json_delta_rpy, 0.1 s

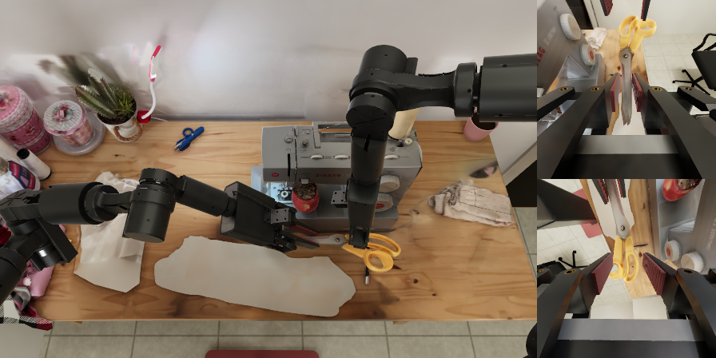R 301 -212 303, -6 -17 -98, 96 -27 -1, 48. L 304 -115 252, -2 -73 -68, -100 3 0, 19. Camera 24 -28 1050, 47 0 -88, 1 -100 0

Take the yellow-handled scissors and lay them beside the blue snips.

{"right": {"position": {"x": 0.0, "y": 1.0, "z": -0.4}, "grip": 0.58}, "left": {"grip": 0.00}}
